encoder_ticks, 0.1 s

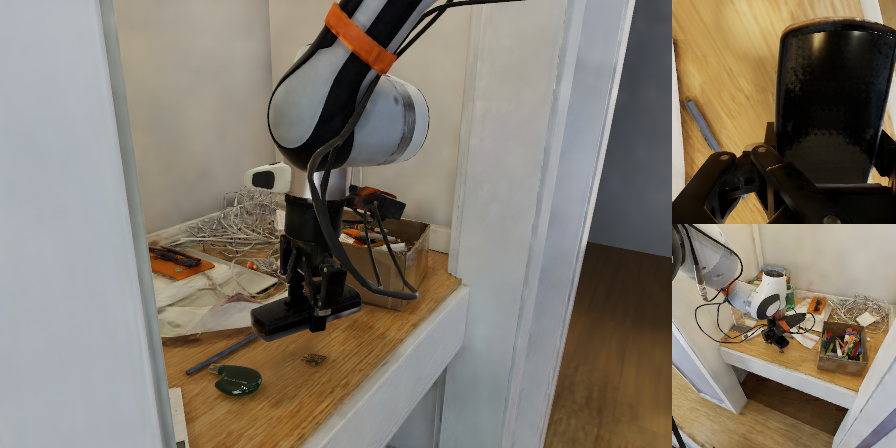R joints -5 24 5 -122 7 147 -75, 581 22 91, 3 11 -99, -94 33 1, 64. Camera 202 413 413, 60 -72 -33, -77 -64 0
1990,2316,2109,660,2122,3719,1189,64

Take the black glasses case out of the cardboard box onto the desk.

1991,2324,2132,639,2108,3747,1116,24
